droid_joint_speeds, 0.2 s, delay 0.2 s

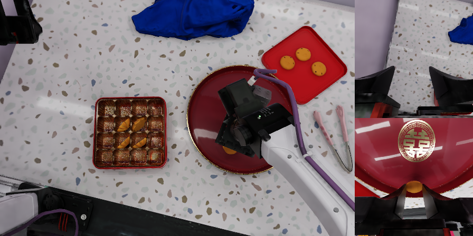R joints 37 104 72 -51 8 46, 260 -104 44, 17 -4 -99, -16 -99 1, 41. L joints 18 83 78 -41 4 4, 370 416 219, 68 15 -71, 22 -98 0, 89. Camera 145 19 735, 21 4 -98, 22 -97 1

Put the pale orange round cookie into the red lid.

[-0.35, 0.21, 0.35, -0.10, -0.07, -0.50, 0.65, 0.00, 0.00, 0.00, 0.00, 0.00, 0.00, 0.00]
